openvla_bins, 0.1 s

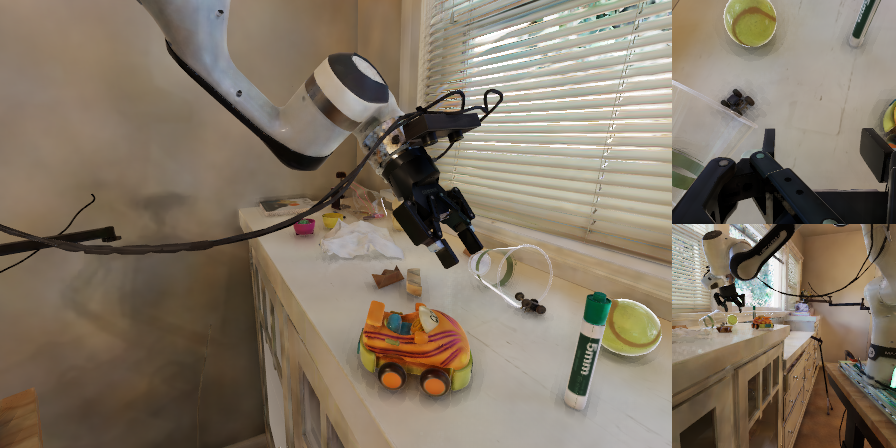R 180 43 462, 47 84 -27, -75 22 -62, 66. Camera 263, -1 -96 -28

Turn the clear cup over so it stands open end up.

132 125 130 141 131 134 190
